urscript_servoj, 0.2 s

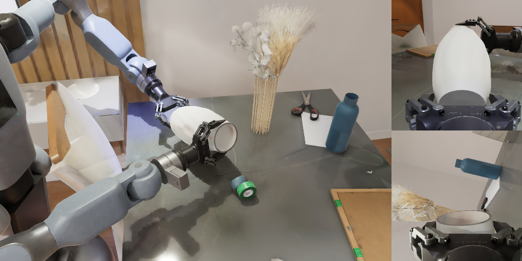R joints -18 80 -34 76 117 4 0, 616 245 148, 62 78 -1, 18 -15 -97, 98. L joints 142 -5 -70 -97 -73 -27 27, 451 355 80, 75 -59 -29, -62 -79 1, 97. Camera 710 -535 816, -18 75 -64, 97 22 -2
servoj([-0.3144, 1.3907, -0.5951, 1.3306, 2.0384, 0.0681, 0.0070]) # right
rq_move(14) # right
servoj([2.4800, -0.0882, -1.2215, -1.6984, -1.2751, -0.4783, 0.4742]) # left
rq_move(14) # left

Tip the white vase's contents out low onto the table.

servoj([-0.2455, 1.3663, -0.6677, 1.4332, 1.8764, 0.1437, 0.1085]) # right
rq_move(57) # right
servoj([2.4925, -0.0536, -1.1975, -1.6796, -1.2868, -0.5178, 0.4613]) # left
rq_move(82) # left
